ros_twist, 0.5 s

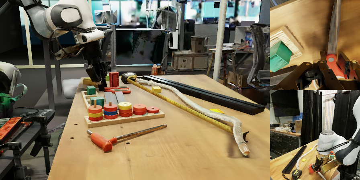R 434 174 16, 27 -6 -96, 19 98 0, 22. Camera 600 -754 265, -4 96 -27, 100 5 0

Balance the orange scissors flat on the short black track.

twist: {linear: {x: 0.009, y: -0.013, z: 0.107}, angular: {x: 0.00, y: 0.00, z: -0.33}}
gripper: {position: 0.000}
